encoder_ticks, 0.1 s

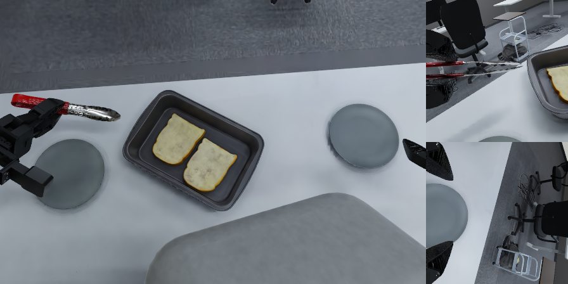R joints 4 -7 -46 -129 32 46 94, 377 -433 221, 73 34 -59, 41 -91 -1, 92. L joints 20 49 27 -102 -51 -39 -30, 469 400 194, 74 -33 -58, -39 48 -78, 24. Camera 146 38 870, 32 -1 -95, -3 -100 0
2090,1966,1525,584,2407,2574,3112,92,2279,2609,2360,886,1470,1600,1706,24

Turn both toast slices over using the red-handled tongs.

2090,1966,1525,584,2407,2574,3112,92,2235,2651,2315,863,1355,1561,1803,0
